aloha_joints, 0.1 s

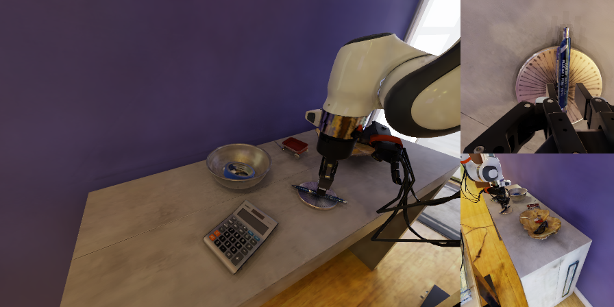R joints 46 32 -7 -129 8 159 2, 413 323 37, -2 -2 -100, -51 86 -1, 26. Camera 221 715 382, 74 -41 -53, -50 -86 -2
[0.811, 0.552, -0.129, -2.248, 0.148, 2.777, 0.040, 0.30]

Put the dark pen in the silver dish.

[0.784, 0.605, -0.106, -2.208, 0.157, 2.801, 0.012, 0.30]
